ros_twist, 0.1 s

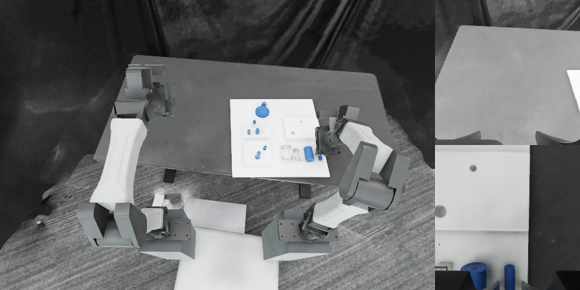R 281 -341 24, 35 0 -94, 3 -100 1, 29. L 342 248 229, 75 -1 -66, -2 -100 -1, 74. Camera -131 50 871, 47 1 -88, 1 -100 -1

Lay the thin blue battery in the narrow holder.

right_twist: {linear: {x: 0.001, y: -0.001, z: -0.009}, angular: {x: 0.09, y: 0.09, z: 0.00}}
right_gripper: {position: 0.000}
left_twist: {linear: {x: 0.000, y: 0.000, z: 0.000}, angular: {x: 0.00, y: 0.00, z: 0.00}}
left_gripper: {position: 0.074}
